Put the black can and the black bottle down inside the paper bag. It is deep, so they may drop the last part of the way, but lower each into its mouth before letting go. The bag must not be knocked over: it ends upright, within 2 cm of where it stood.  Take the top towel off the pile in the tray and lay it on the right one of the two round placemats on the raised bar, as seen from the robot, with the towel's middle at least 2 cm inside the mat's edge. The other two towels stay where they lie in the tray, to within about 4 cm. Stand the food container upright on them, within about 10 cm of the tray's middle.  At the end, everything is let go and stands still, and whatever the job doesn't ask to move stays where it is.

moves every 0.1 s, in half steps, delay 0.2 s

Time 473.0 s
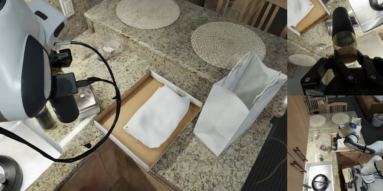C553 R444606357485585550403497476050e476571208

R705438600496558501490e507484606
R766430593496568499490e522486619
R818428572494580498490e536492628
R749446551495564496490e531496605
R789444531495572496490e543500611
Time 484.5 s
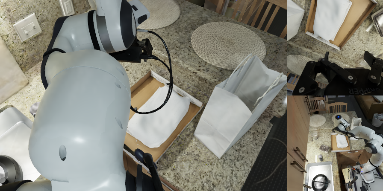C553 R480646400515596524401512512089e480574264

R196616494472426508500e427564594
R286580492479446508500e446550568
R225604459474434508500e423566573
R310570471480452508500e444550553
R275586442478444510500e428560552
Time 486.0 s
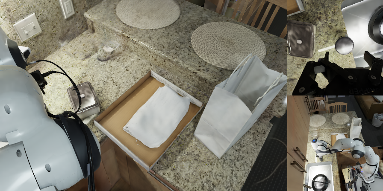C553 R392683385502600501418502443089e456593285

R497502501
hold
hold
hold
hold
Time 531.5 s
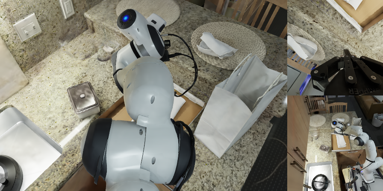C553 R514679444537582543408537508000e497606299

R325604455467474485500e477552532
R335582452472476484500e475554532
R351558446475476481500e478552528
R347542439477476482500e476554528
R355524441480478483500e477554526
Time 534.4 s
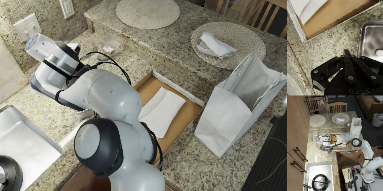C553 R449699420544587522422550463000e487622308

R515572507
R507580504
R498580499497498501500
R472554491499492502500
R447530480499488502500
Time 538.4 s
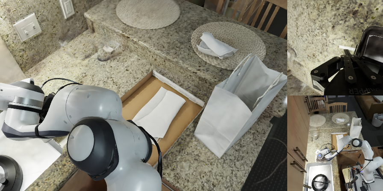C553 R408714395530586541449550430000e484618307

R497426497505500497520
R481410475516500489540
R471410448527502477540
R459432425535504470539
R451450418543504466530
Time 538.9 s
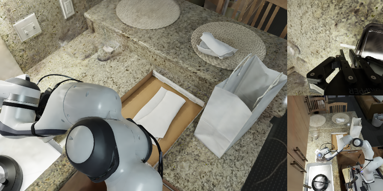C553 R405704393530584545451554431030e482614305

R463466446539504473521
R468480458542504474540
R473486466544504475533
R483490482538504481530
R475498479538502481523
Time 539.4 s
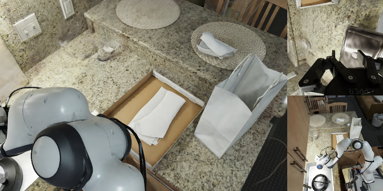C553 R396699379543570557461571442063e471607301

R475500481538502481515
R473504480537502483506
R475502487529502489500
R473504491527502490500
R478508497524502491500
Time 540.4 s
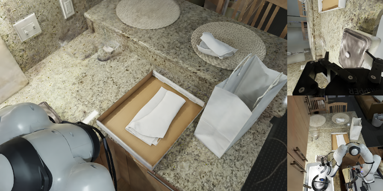C553 R392701370554543572477590463089e454610298

R473516499518502497500
R474514502515502499500
R477512505510502501500
R481510506510502501500
R482508509509502503500
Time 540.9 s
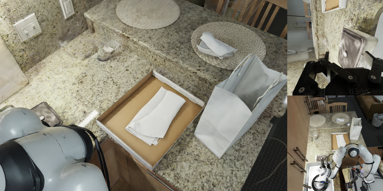C553 R390703368555537575481593468089e450612297

R483508507509502503500
R484510503506502502500
R487508500
R491506501
hold
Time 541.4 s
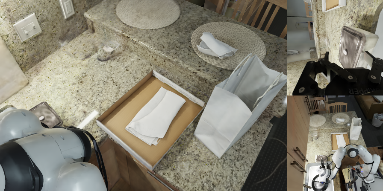C553 R389704369555535576480594471089e449615298

hold
R504496501
R504496499
R503496499
R503496499
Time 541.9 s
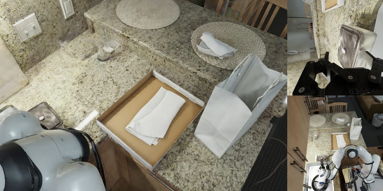C553 R388705369556535575479594472089e447617298

R503496499
R503496499
R503496499
R503496499
R499526504
R494554511500502500500
R491564514
R482582517
R475588519499504502500
R475584519
R476564515
R486546523
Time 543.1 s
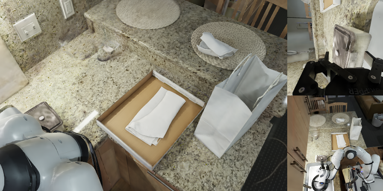C553 R388713371557533575481594473089e445622299

R495532528
R502524532
R500522525
R501522522
R500520519
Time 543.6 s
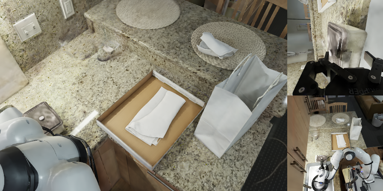C553 R389718374559533574481595474089e443627300

R501520522
R503520522
R503520522
R500518519
R497516514
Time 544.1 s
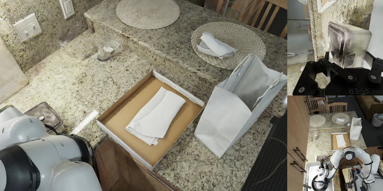C553 R391719377559533574480594474089e444628301

R494516511
R492514510
R492514510
R492514510
R493514508
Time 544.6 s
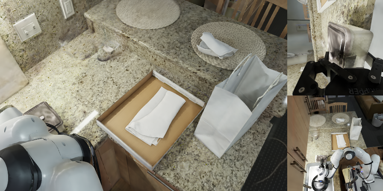C553 R391719378559533574480594474089e445628301

R494512504
R497510501
R498506499500500500460
R498502499500500500460
R498498499500500500460
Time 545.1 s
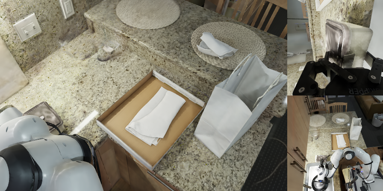C553 R391721379558534574479594473086e445629301

R499502496497502501460
R499502496497502501460
R499502496497502501460
R499502496
R499502496
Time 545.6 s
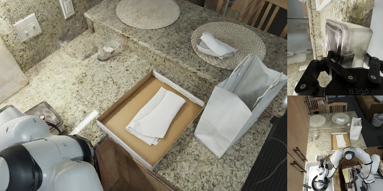C553 R391721380558534574480594473079e445629301

R499502496
R499502496
R499502496
R499502496
R499502496
R501502496
R501502496
R501502496
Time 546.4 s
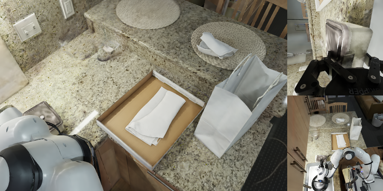C553 R390721379558535574479594473079e445628301

R501502496
R501502496
R501502496
R501502496
R501502496
R501502496
R501502496
R503468499
R504432499
R515392505
R528354516
R532364523509496497460
R546348532513496494460
R554340535515494494460
R545366530515494494460
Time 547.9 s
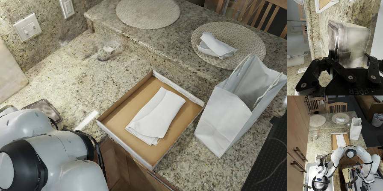C553 R391711378559541570476591467075e449622301

R536392525515494494490
R525418519515496492490
R516438514515496492490
R512444515515496494490
R511442516515496494490
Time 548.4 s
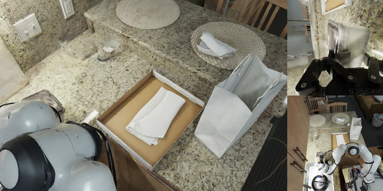C553 R396699380558541571476591467075e455613300

R513442519515498494490
R511450518514498496490
R508466513509498497490
R504486508507498498490
hold
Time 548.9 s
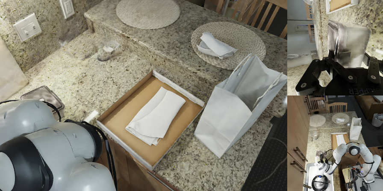C553 R397693382558537573478593471075e456610298

R497508501
R496510499
R496508501
R496506501
R496506501
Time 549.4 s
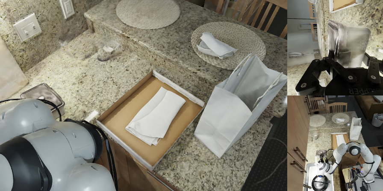C553 R398691382558534574480594473075e456609298

R496506501
R496506501
R496506501
R496504501
R496502501
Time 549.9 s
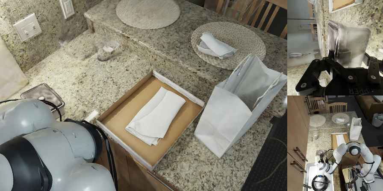C553 R398692382558534574479594473075e456609298

hold
hold
hold
hold
hold
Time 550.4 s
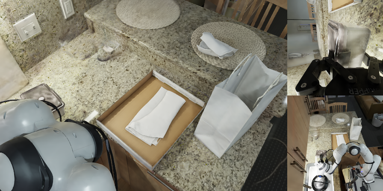C553 R397692382558535574478594473075e456610298

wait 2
R514500509e504496499
R554502533501502498490e522482497
R617506566501504496490e549464493
R695508598503506497490e577438485
R774506614501508496490e605412469
R727496579e587418466
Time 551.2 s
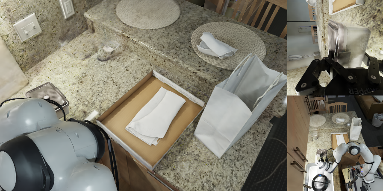C553 R404694387560534572479594474075e458609298

R768488555500508500490e594402447
R802482522499512504490e592392427
R730480500499508504490e564408433
R772478474498516506490e569404420
R788478446497520509490e564404408
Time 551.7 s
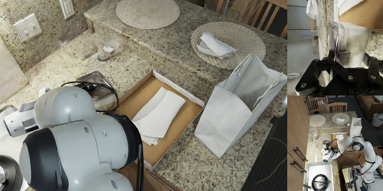C553 R459697406568534565478594475075e476599295

R714480445497516509490e543422422
R718480427496518513490e540424416
R685478418497518514490e532432418
R642480421499516515490e520442427
R588482437500512513490e509454442
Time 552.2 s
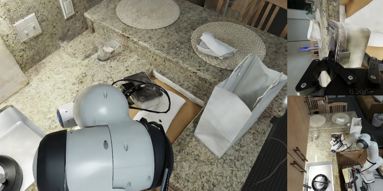C553 R500696402574537556473593475075e486589287

R537486453503506511490
R505488466503502509490
R496492473501502509490
R497492476502502507490
R501490477502502507490
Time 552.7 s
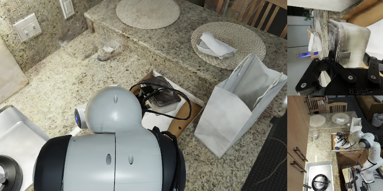C553 R514694396576539552470592475075e489584281

R505490478502504507490
R506492483
R506494489
R504498495
hold
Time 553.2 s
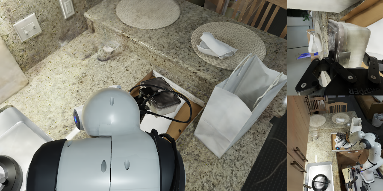C553 R514693394575541552466591477075e488583279

R501506503
R501506504
R499504504
R498504506
R498504506
R498504506
R498504506
R498504506
R498532506496500505490
R498552506493500508490
R501562504492500510490
R504562506492500510490
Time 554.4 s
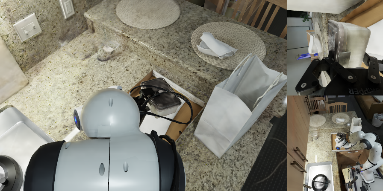C553 R514694393574542552465591476075e488582278

R506554506495500509490
R506544508496500507490
R506536508498500506490
R503522509
R504518508
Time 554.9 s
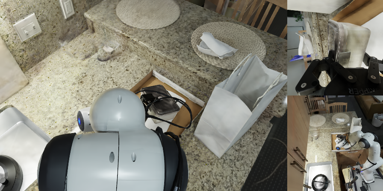C553 R513704392572548550461588472075e490585282

R504518508
R504520508499498502490
R504522508
R504520508
R503514509
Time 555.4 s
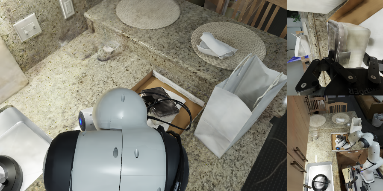C553 R513708392572550549459587471075e491587284

R505508510
R505504510
R505502510
R504502508
R504502508
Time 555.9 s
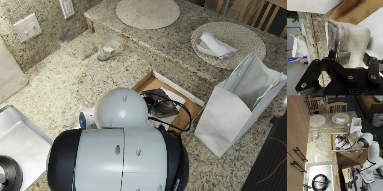C553 R513709392572551548459586471075e491588285

R504502508
R502502507
R501500504
R499500502
hold
hold
